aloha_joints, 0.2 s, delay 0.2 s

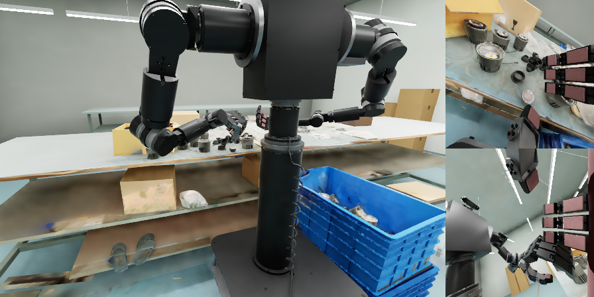R joints 135 -51 -158 -83 44 -7 143, 463 -200 272, 61 27 74, 2 93 -35, 62, tips -26 91 161, -22 156 182, -26 177 156, -24 195 128. L joints 63 81 142 90 130 11 58, 429 45 100, -9 -65 -75, -97 24 -8, 66, tips -23 -98 159, -19 -167 178, -25 -188 152, -24 -206 123. Camera -733 517 389, 91 -32 -28, -33 -94 0
[1.106, 1.414, 2.482, 1.574, 2.263, 0.200, 1.014, 0.54, -0.023, -0.098, 0.159, -0.019, -0.167, 0.178, -0.025, -0.188, 0.152, -0.024, -0.206, 0.123, 2.358, -0.892, -2.765, -1.445, 0.773, -0.129, 2.499, 0.53, -0.026, 0.091, 0.161, -0.022, 0.156, 0.182, -0.026, 0.177, 0.156, -0.024, 0.195, 0.128]

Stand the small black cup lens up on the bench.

[1.163, 1.423, 2.438, 1.634, 2.314, 0.248, 1.009, 0.54, -0.022, -0.098, 0.159, -0.019, -0.167, 0.178, -0.025, -0.188, 0.152, -0.024, -0.206, 0.123, 2.358, -0.892, -2.765, -1.445, 0.773, -0.129, 2.499, 0.52, -0.026, 0.091, 0.161, -0.022, 0.156, 0.182, -0.026, 0.177, 0.156, -0.024, 0.195, 0.128]
